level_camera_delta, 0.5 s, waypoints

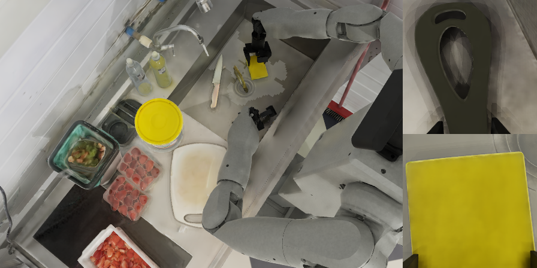R 258 1479 666, 6 88 -46, -99 0 -12, 71. L 237 1476 371, 24 96 11, 42 0 -91, 32. Camera 1499, 0 98 21, 100 0 0

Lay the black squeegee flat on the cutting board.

R500500500500500500494 L457300561509485486477
